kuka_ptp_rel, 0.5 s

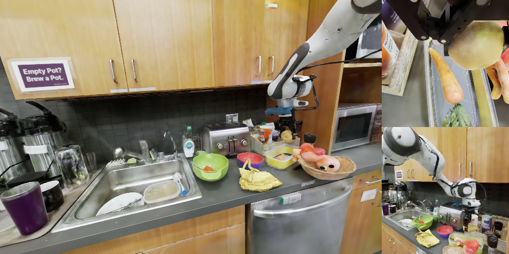R joints 1 19 -27 -114 7 126 61, 523 -244 152, -9 1 -100, -100 2 9, 58. Camera 80 537 409, 90 -38 -21, -40 -91 -8

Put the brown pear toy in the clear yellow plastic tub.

PTP_REL {A1 -0.96, A2 4.19, A3 1.50, A4 -1.40, A5 2.50, A6 6.02, A7 -1.18}
GRIP(18.6)
